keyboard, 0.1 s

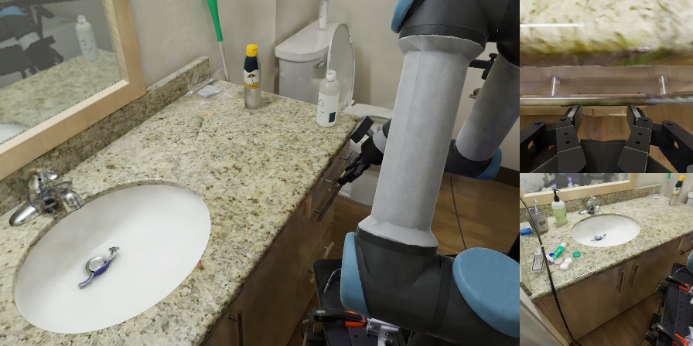R 246 719 902, -45 86 26, 50 1 86, 52. Camera 631, 0 62 79, 100 0 0

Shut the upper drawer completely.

> a1 w1
